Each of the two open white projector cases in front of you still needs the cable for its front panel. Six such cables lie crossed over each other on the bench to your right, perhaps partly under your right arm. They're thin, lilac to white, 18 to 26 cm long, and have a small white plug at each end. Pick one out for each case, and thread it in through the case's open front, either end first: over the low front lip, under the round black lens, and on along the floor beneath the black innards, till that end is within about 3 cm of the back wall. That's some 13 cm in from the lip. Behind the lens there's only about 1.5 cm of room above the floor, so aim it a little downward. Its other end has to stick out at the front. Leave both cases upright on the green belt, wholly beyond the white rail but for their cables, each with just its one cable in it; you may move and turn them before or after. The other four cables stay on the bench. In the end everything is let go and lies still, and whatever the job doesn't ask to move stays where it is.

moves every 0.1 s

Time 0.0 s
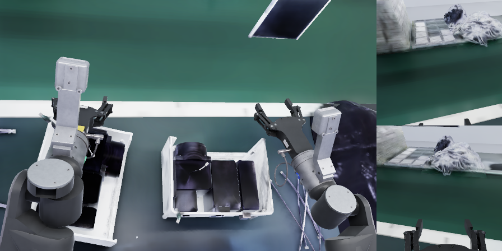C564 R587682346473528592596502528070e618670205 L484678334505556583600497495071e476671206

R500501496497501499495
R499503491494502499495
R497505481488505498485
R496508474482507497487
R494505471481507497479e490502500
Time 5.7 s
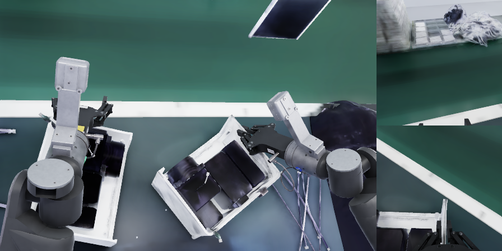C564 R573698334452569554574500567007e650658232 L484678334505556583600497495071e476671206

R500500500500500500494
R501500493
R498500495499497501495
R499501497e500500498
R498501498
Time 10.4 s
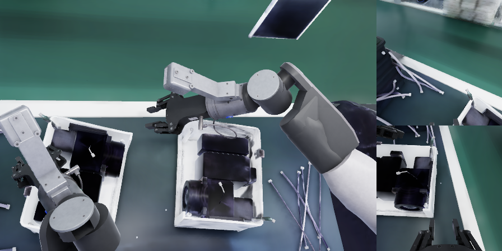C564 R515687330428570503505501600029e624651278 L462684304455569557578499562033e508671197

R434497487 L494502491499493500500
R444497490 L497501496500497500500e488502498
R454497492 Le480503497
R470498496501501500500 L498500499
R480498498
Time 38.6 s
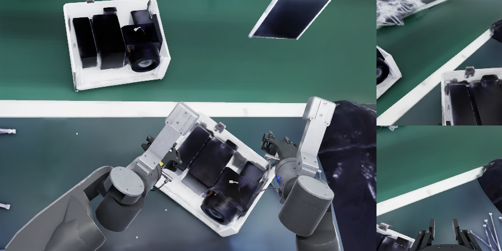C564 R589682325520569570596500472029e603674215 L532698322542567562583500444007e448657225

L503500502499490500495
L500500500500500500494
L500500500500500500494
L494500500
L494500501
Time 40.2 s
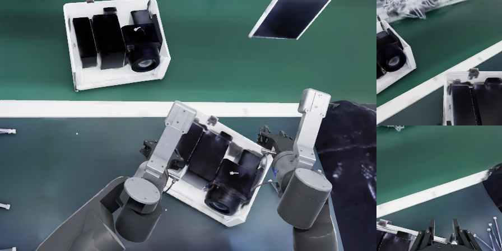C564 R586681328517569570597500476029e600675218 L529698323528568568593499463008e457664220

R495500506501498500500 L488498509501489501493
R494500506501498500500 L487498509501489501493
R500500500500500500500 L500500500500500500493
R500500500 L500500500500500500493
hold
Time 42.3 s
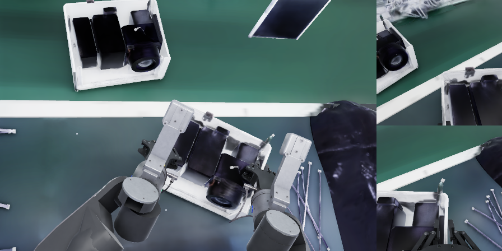C564 R584696313526569568594500465014e605670200 L529698323528568568593499463006e456663221

R497501499500500500487
R497501499500499500487
R497501499499499501487
R498501499
R498501499
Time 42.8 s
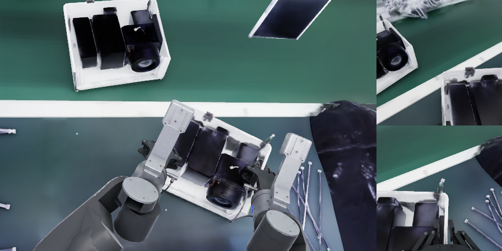C564 R584696313526569568594500465014e604670200 L529698323528568568593499463006e456663221

R498501500
R498501500
R498501499
R498501499
R498501500
R498501500
R498501500
R498501500
R498501500
R499495501 L500494502
R500490502 L501488503
R504483510 L506482510
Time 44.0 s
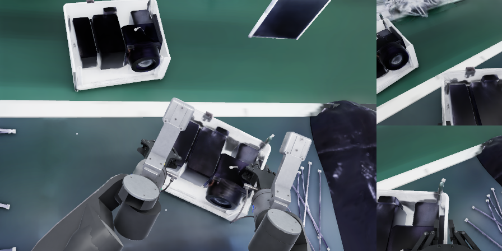C564 R584695313525570567594500466014e603670200 L528697323527569567593499463006e456663222

R510478518 L512476518
R508483514 L510481514
R504491507 L505489507
R501497502 L503495501
R501497502 L503496501
R501497502 L503496501
R501497502 L503495501
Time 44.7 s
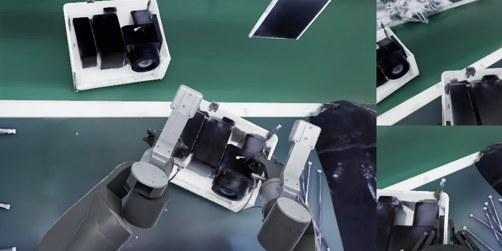C564 R586690317525570568594500466014e600671204 L530693327527569567593499463006e460665226

R501497501 L502496501
R501498501 L502497500
L502498500
L502498500
L501499500
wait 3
R503500506 L504500504500499500495
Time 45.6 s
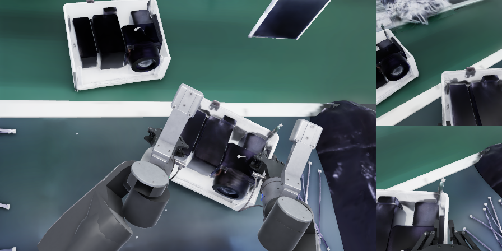C564 R586690317525569568594500465014e600671205 L531692328528568568593499463006e461665227

R506499512500499500490 L507500509
R511499523500497500490 L511501518500497500495
R515500530500496500490 L514501524500496500495
R514499528501497500490 L514501522500497500495e515500524
R514499528501497500490 L514500522500497501495e514498526
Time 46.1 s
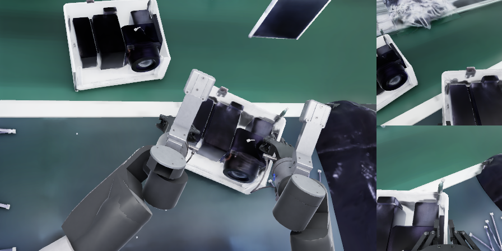C564 R592690329522569569595500469014e602674214 L536691336524568569595499468006e468667235

R515500531500496500490e520505531 L514501524500497501495
R517499533500496499490e524504534 L516500526500496500495
R517497535501496499490 L517500526500496500495
R517498535501496499490 L517500527500496500495
R517498534500496500490 L517500526500497500495e520493525
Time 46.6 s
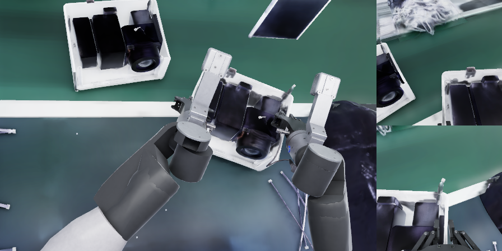C564 R600690345518569570597500475014e611675229 L544692349520568571597499474006e479666246

R514498534500495500490e527495533 L514500525500496500495e518491525
R511498536500495500490e531492534 L511500526500495501495
R510498538501494499490 L510500526500494501495
R506497524501496499490 L506500516500497500495
R502497524501496500490 L503500515500496500495
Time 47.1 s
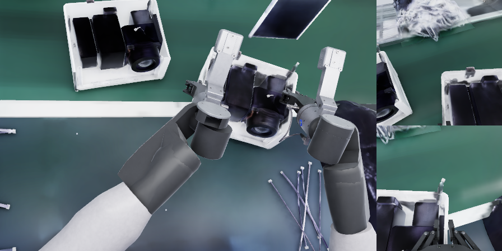C564 R605690360512569571599500483014e622671243 L548691360515568572598499481006e487662255

R498499531500494500490 L499501520499494501495
R499498538500493500490e526481534 L500500524500493501495e513487520
R498497539501492500490e527478535 L499499524500492500495e510486520
R498497539501492500490 L499499523500493500495
R497497538500492500490 L499499523500493501495
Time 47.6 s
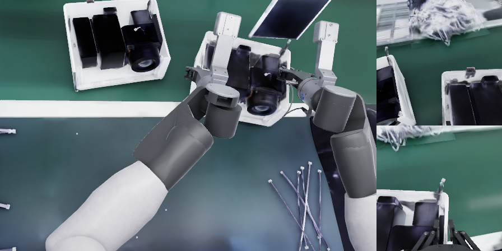C564 R603690378503569572600500496014e630663258 L547692371505568573600499494006e493657263

R498497524500495500490 L500500514500495501495
R498496524501495500490 L500499514500495500495
R495498531501493500490e509478526 L498501518500494500495e509483517
R495497538501493500490e507473532 L498499523500493501495e512478520
R497495525501496500490 L499497516501496502495
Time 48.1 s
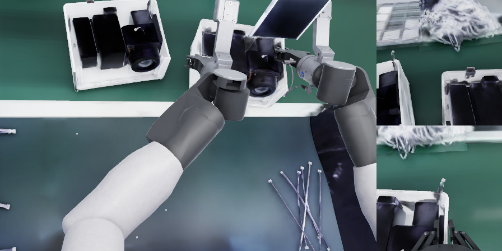C564 R601690392496569572600500506014e633654270 L546692379498568573600499504006e499651269

R498496521501496500490 L500499513501496501495
R497500522500495500490 L500503513500495501495
R497499523500495500490 L500502514500496501495e510482513
R496497520501496500490 L499500512500496500495e506482513
R495498516501497501490 L497499511500497501495
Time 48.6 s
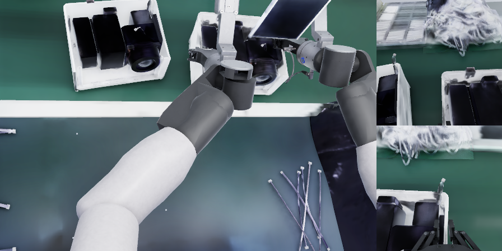C564 R601691401491569571599500513014e632648277 L547693384493568573599498511006e503644274

R496498510 L497499506
R497501505 L497503504
R497504503 L498506502
R497506502 L498508501
R497505503 L498507502
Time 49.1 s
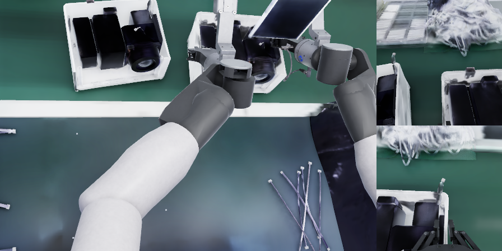C564 R600694403490570571599500514014e631647279 L547695386493569572599498512006e504642276

R498502503 L498505502
R498502502 L498504501
R498503502 L498506501
R498503501 L498505501
R497500501 L497502501
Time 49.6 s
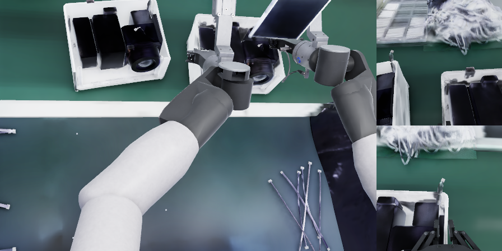C564 R600695403490569571599500514014e630647279 L547697386493568573599498512006e504641276

R497499501 L498500500
R497499501 L498500500
R498499500 L498500501
R498499500 L498500501
R498499501 L498500500
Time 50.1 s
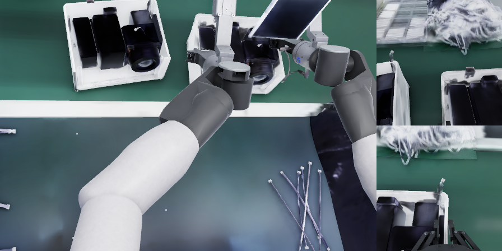C564 R600695403490569572599500514014e630647279 L547697386492568573599498512006e504640277

R498499500 L498500500
R498500500
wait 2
R499499500500499500517 L499500500500499501525
R499499500500499500517 L499500500500499501525
R500497500500500500514 L499499500500500501520
R505497500 L496502498
R505494497 L497497495
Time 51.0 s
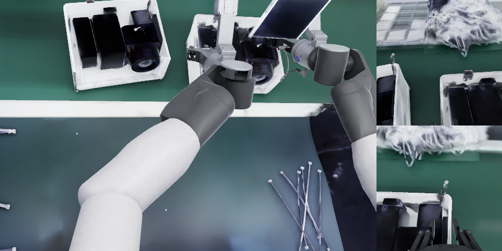C564 R598694403488569572599501515029e631647278 L547695386492568573599499512030e503640277

R506491493 L499492493
R508484481 L499484485500501500500
R510479470 L498478477
R514489452500499499500 L491481460500507500500
R516501438501498499500 L485487445500512500500e434519481
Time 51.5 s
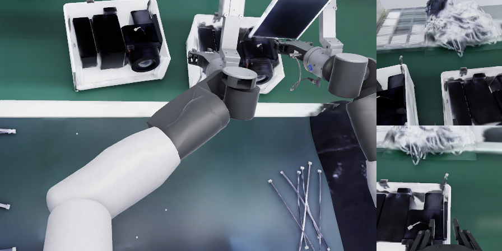C564 R600685389487567573599502516029e639651268 L545685374496567574600499506030e489644273

R518512429499497498500 L471495440500513500500e426517472
R517513428499497498500 L467497442500513500500
R517514429499496498500 L455500450499510500500
R516516429499496498500 L449500457499509501500
R517519429499495498500 L441501465499506501500
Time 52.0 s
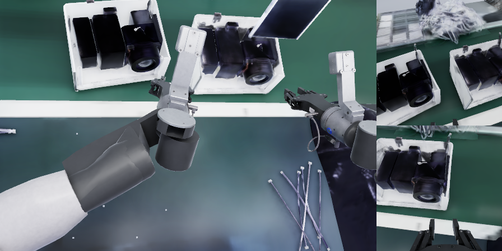C564 R605688356481566573597502523029e657650238 L525681351510565575599499487030e455646256

R516522429499494498500 L438502470498505501500e443483453
R517527429498493497493 L436502473498504501500e448477450
R515529429498492497493 L436502474498503500500
R515530428497492497492 L438503475498502501500
R515531427496492498500 L439502477498502501500
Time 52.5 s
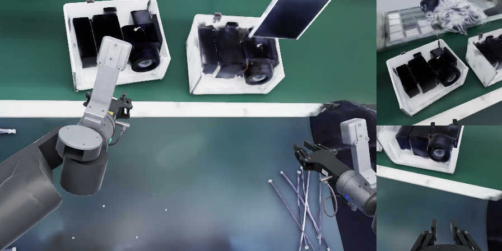C564 R611697324472565571593501536022e668630211 L496679338517566574598499479030e432632233

R515530427497492498494 L450503480498502500500
R515530427497493498500 L456503484499501501500
R514528429497494499494 L471504488
R514526433497494499500 L479505491
R514523444497495499500e476485461 L491504494
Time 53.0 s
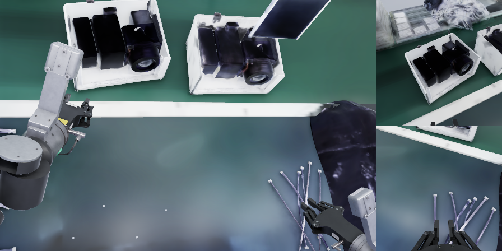C564 R616708292463565566587500549014e663616189 L480679333518566573597501476030e425619220

R512519453498496499500e474494465 L496505496
R511511470 L500504497
R508509479499499499500 L500505497
R504506489e490503490 L500505498
R503504495e491505492 L500505498
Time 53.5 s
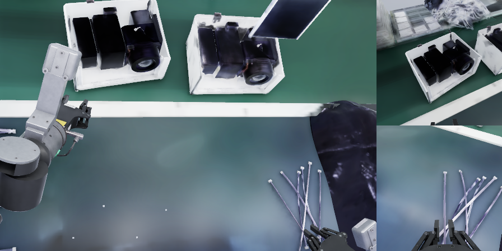C564 R619712280460566564585500552014e656614179 L480679332518566573597500476030e425618220

R504502500 L499503498
R503502500
R502502499
R502502499
R502502500
R501501500
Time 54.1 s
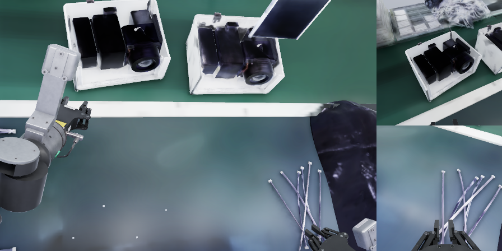C564 R619712280461566564586500552014e655615178 L480680332518566573597500477030e425618220

hold
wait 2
R502506497
R503511495
R503512495e489513493
R501509497e486515491
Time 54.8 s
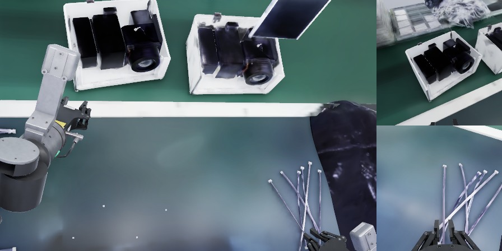C564 R620716279461567564585499553014e653617177 L480680332518566573597500477030e425618219

R502506499
R501506499
R501506499
R500507499e489512495
R500507499e487513494
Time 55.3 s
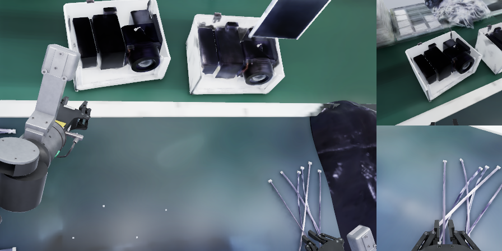C564 R621719278461566564585499553014e650622175 L480680332518566573597500477030e425618219

R501504500
R501502500500501501486
R500501500499500501486
R499501500500500501494e493505497
Re493505497
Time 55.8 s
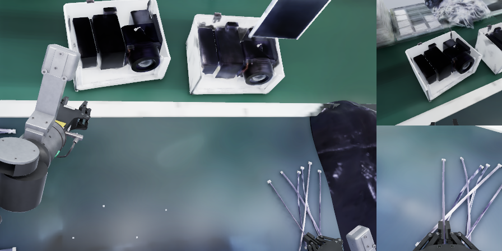C564 R621720278460566563585500553002e648624174 L480680332518566573597500477030e425618219

hold
hold
hold
hold
R499495502
R498491503
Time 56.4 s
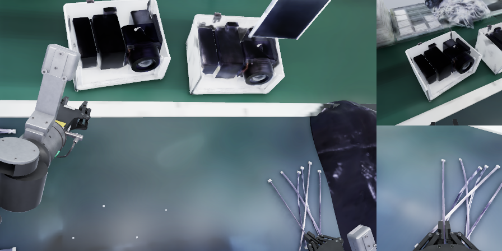C564 R621719279460566564585500552002e647625174 L480680332518566573597500477030e425618219

R493483509
R488478515499500499499
R475478531499498499499e500518507
R463482543499497499499e505534520
R454481552500496500499
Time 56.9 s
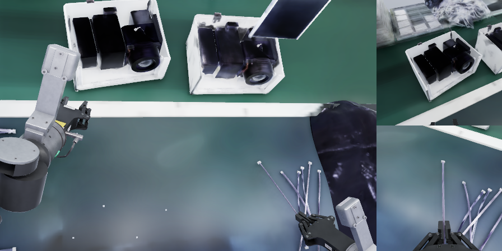C564 R610711291461569561585501553002e648631179 L480680332518566573597500477030e425618219

R451482550500495500499
R448484547501496499499
R444486544501496499499
R440487541500495500499
R441488540500495500499
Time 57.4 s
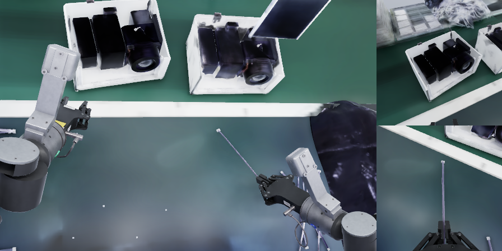C564 R584707310459572556581501559002e648653202 L480680332518566573597500477030e425618219

R440490538500496500499
R438491536500497500499
R439491534500497500499
R442491532500496500499
R452492526500497500499
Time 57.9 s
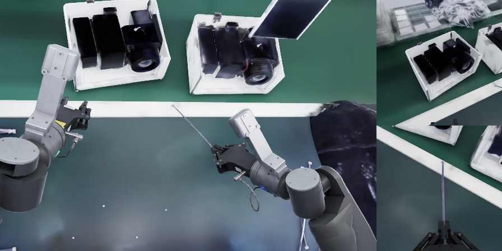C564 R556705325458574552578500563002e632669226 L480680332518566573597500477030e425618219

R461493521500498500499
R473496514
R482497510
R492499504e498500511
R496499501e502499507
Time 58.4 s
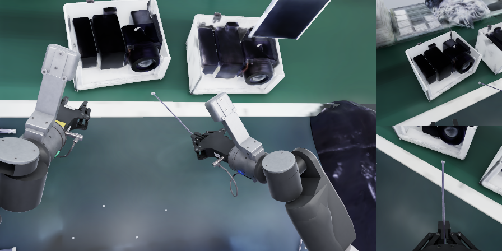C564 R546704330457574552577501564002e624672236 L480680332518566573597500477030e425618219

hold
hold
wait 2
R497501505
R494502510499502500499
R485503519499505500499
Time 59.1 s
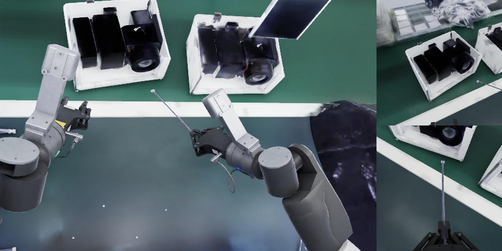C564 R545704333459574552578500562002e621672238 L480680332518566573597500477030e425618219

R479504525499507500499
R477503524499506500499
R479502521499505500499
R481503520499505500499
R482505519499505500499e480496519
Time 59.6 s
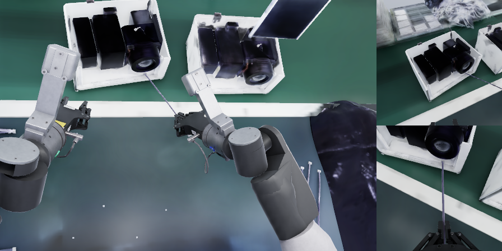C564 R536707344465576555585500553002e606673245 L480680332518566573597500477030e425618219

R483507520499504501499e485495520
R484508521500503500499
R484507520500504500499
R482506519501504501499
R483506520501504502499e488492518
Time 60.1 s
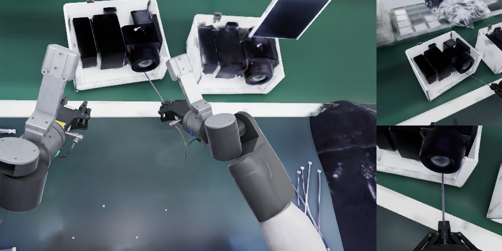C564 R529712354469576558588501547002e597671253 L480680332518566573597500477030e425618219

R484507521502505501499e492491520
R486505523504504500499
R485505521504503502499
R486505520504503502499
R486506520504503502499
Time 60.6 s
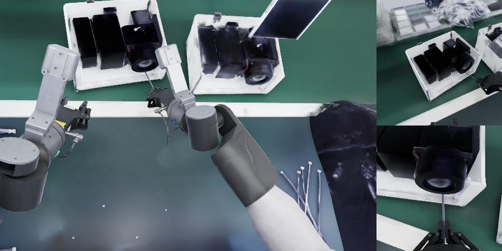C564 R522715365472571565592500540002e593667260 L480680332518566573597500477030e425618219

R487504517503503502499e495490517
R490503514502502501499e498490518
R496500512
R498500508502501500499
R496500503501500501514
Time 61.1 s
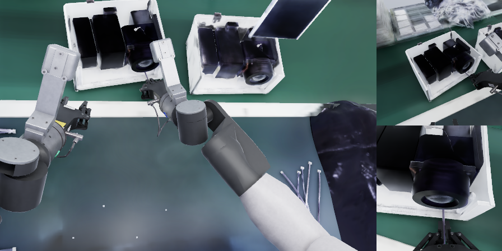C564 R519717370473568568593500537003e591663265 L480680332518566573597500477030e425618219

R496501500500500500510e505497507
R497499500500500500507e506497507
R501498502
hold
hold
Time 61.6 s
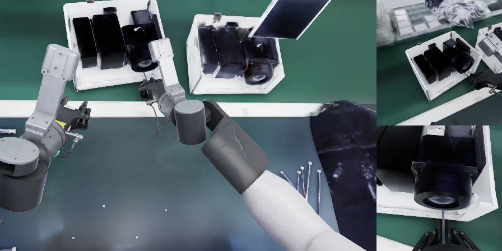C564 R519717370473568568593500537011e592663267 L480680332518566573597500477030e425618219

hold
hold
R500496496
R502492494
R514488485499501500500
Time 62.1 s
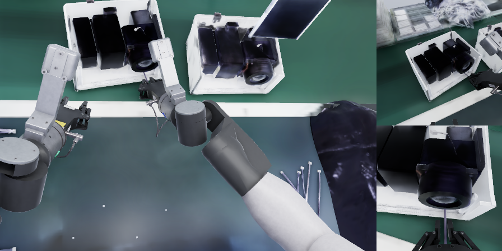C564 R519714368473568568593500537011e594664265 L480680332518566573597500477030e425618219

R526485478499502500500
R543490471499505500500e539516474
R556496466498507500500e544516467
R563500464498507499500
R562500463498507499500
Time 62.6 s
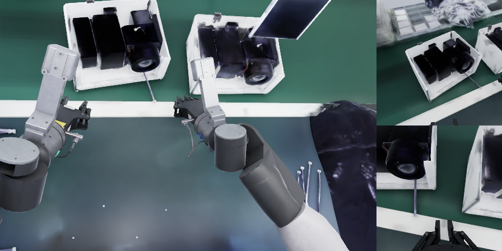C564 R543708355479569569596501528011e611671251 L480680332518566573597500477030e425618219

R562501461498508499500
R562501461498508499500
R561503459497508500500
R560504458497509499500
R559505455497510499500
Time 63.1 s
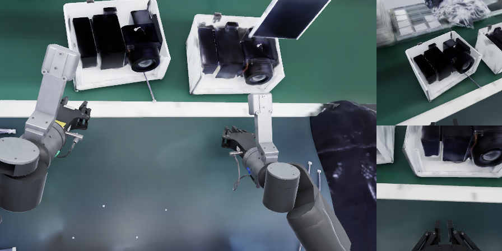C564 R573708337490571570599502513011e628671228 L480680332518566573597500477030e425618219

R556505454497510500500
R556507452497510499500
R555508451497511499500
R553510449497511499500
R552510448496511499500
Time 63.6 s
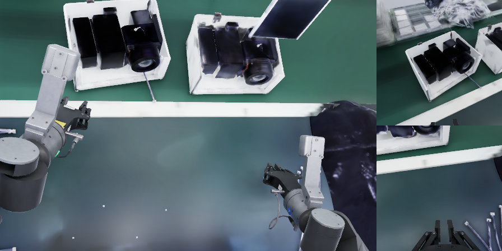C564 R600710315503573568600502493011e640660203 L480680332518566573597500477030e425618219

R550510448496510499500e511462447
R548510450496510499500e506460450
R541510456496510499500
R533508463497508500500
R522505474498505500500
